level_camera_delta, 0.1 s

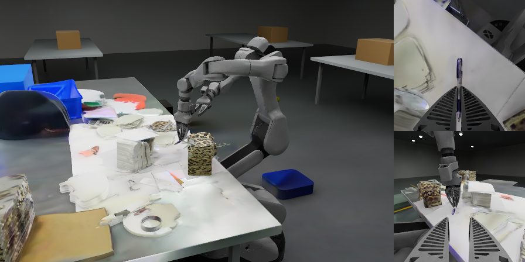R -9 674 2168, -40 28 -87, -91 1 42, 46. L -89 756 1938, -9 99 6, 85 11 -52, 6. Camera 821, 0 34 94, 100 0 0

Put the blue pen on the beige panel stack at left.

R500500500500500500499 L501498498500500500495
